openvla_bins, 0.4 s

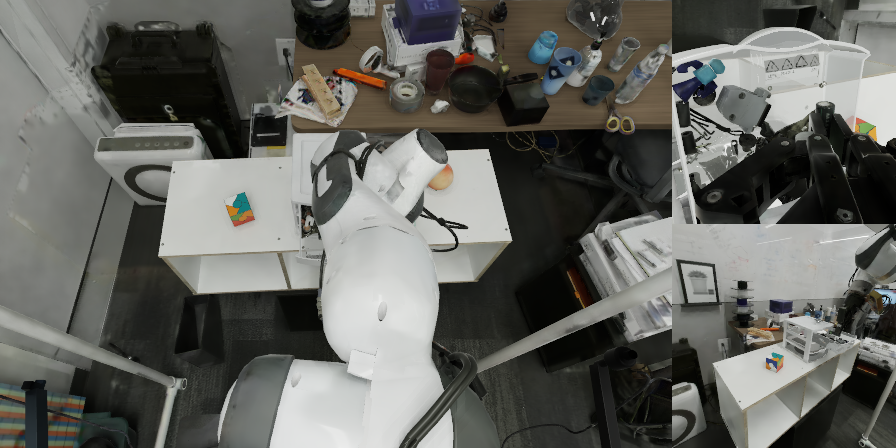R -24 13 932, -51 40 76, -86 -19 -47, 12. Camera 1315, 0 -46 -89

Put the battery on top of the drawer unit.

128 128 128 128 129 128 1
